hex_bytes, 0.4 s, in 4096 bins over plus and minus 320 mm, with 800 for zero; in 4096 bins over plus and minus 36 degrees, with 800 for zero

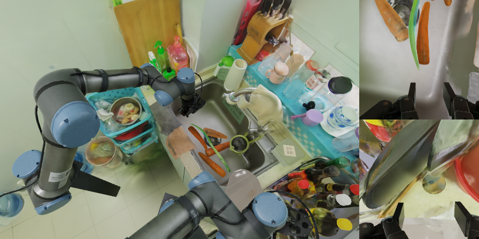R 345 769 -35, 42 90 -14, -31 0 -95, 65. L 57 914 500, 10 99 -7, -77 4 -64, 37. Camera 945, 0 89 45, 100 0 0

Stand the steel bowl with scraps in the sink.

80080080080080080043D6CA9F94D089073370392A
